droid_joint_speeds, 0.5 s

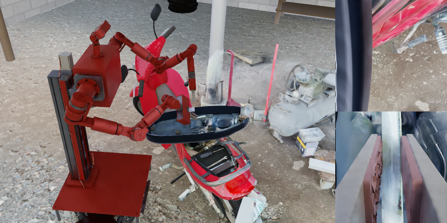R joints 153 -106 -131 -54 28 65 49, 540 84 778, 55 47 -69, 12 -86 -49, 10. L joints -143 -88 -80 76 -11 -121 -16, 519 267 816, 12 -1 -99, -8 100 -2, 85. Camera 548 -1556 1937, -9 82 -56, 99 11 0

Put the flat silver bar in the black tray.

[0.00, 0.10, -0.03, -0.13, 0.03, 0.10, -0.13, 1.00, -0.03, 0.06, 0.10, -0.02, -0.13, 0.02, 0.39, 0.10]
